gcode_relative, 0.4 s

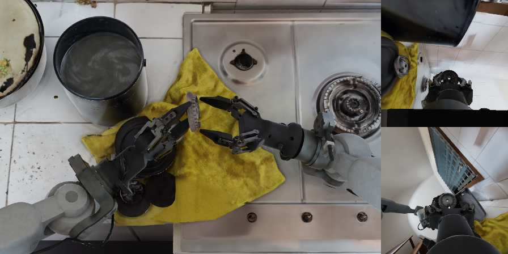R 476 -41 177, 17 94 30, 87 0 -50, 89. L 480 -18 184, 64 -76 12, -2 14 99, 75. Camera 125 -22 1222, 30 0 -95, 1 -100 0

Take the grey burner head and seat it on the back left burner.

T1 G91 G1 X1.3 Y10.9 Z3.9 A-0.5 B-0.1 C-0.4 S89.4
T2 G91 G1 X0.0 Y0.0 Z0.0 A0.0 B0.0 C0.0 S34.1
